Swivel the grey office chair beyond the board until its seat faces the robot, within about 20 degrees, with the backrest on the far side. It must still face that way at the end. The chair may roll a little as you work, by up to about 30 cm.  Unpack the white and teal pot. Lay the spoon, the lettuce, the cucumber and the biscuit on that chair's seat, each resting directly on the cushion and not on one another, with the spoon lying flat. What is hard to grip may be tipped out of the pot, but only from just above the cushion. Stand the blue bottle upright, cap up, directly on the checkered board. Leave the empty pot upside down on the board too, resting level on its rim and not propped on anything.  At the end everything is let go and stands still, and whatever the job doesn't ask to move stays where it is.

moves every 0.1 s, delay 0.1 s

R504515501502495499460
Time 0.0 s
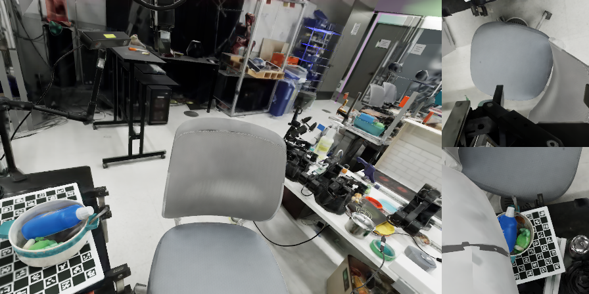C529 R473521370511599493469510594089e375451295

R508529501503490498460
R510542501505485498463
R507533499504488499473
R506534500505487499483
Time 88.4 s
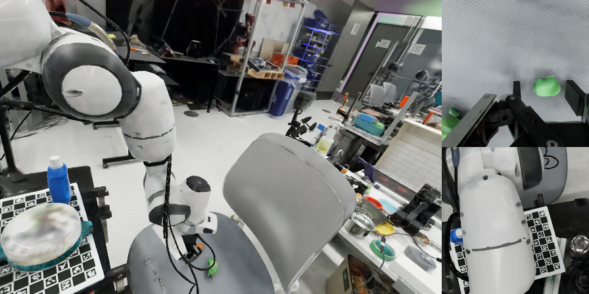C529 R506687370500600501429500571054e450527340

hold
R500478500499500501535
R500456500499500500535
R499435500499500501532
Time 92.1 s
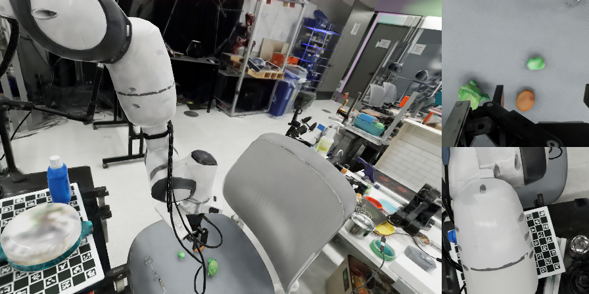C529 R506664370500600500429500571089e447507338

done
